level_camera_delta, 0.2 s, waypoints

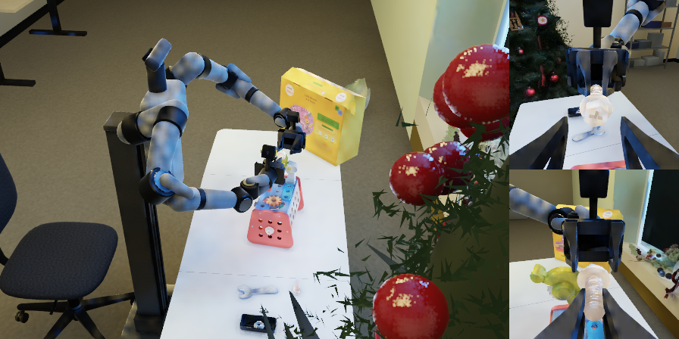R 80 984 1497, 36 -2 93, 93 -2 -37, 13. L 105 984 1557, -35 -1 -94, -94 0 35, 43. Camera 1342, 0 56 83, 100 0 0

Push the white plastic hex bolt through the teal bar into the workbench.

R500500500500500500487 L496500494501501499499
